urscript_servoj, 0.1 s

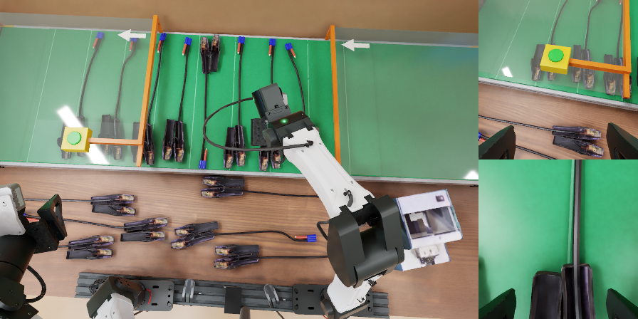R joints 24 116 86 -42 8 20, 423 -87 75, 34 1 -94, 3 -100 0, 62. L joints 53 46 60 -61 30 30, 194 365 283, 75 16 -64, 19 -98 -1, 64. Camera 145 3 858, 25 -1 -97, 3 -100 2
servoj([0.4130, 2.0201, 1.5042, -0.7319, 0.1348, 0.3525]) # right
rq_move(87) # right
servoj([0.9203, 0.7986, 1.0397, -1.0700, 0.5277, 0.5237]) # left
rq_move(84) # left

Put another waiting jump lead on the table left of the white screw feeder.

servoj([0.4127, 2.0533, 1.4910, -0.7098, 0.1249, 0.3548]) # right
rq_move(85) # right
rq_move(80) # left
